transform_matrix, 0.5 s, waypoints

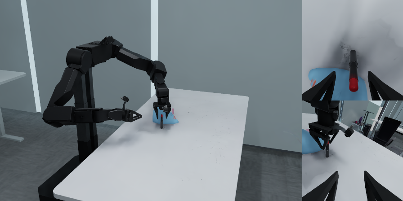R 391 -239 155, 75 63 -20, 66 -71 25, 44. L 465 -33 75, 0 1 -100, -87 -50 0, 54. Camera 977 -1675 814, -31 88 -34, 94 34 0
right matrix: -0.015 0.660 0.751 0.391 0.322 -0.708 0.628 -0.239 0.947 0.251 -0.202 0.155; gripper: 0.044
left matrix: 0.502 -0.865 -0.002 0.465 -0.865 -0.502 0.010 -0.033 -0.009 -0.003 -1.000 0.075; gripper: 0.054

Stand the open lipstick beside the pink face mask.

right matrix: -0.015 0.660 0.751 0.391 0.323 -0.708 0.628 -0.239 0.946 0.252 -0.203 0.155; gripper: 0.045
left matrix: 0.566 -0.803 0.186 0.452 -0.773 -0.595 -0.219 0.003 0.287 -0.020 -0.958 0.168; gripper: 0.055
